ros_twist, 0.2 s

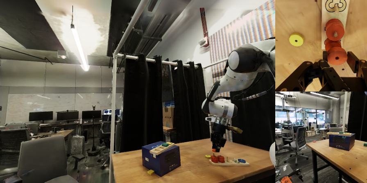R 471 -280 91, 16 22 -96, -85 52 -2, 36. Camera -57 508 389, 90 -40 15, -40 -92 -5

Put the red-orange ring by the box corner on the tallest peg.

twist: {linear: {x: 0.000, y: 0.002, z: 0.000}, angular: {x: 0.00, y: -0.01, z: -0.01}}
gripper: {position: 0.000}
